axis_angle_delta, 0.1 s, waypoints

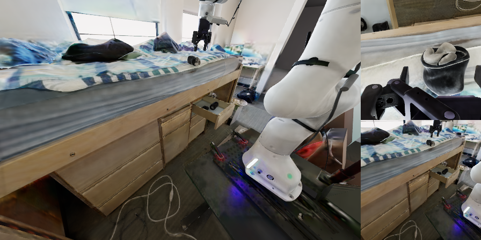R 621 -104 37, 8 -1 -100, -11 99 -2, 87. Camera -48 488 111, 66 -46 -59, -54 -84 4

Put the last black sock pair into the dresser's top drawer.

position: 2.8 1.8 0.9; rotation: 0.03 0.03 1.00 2.9; gripper: 8.7
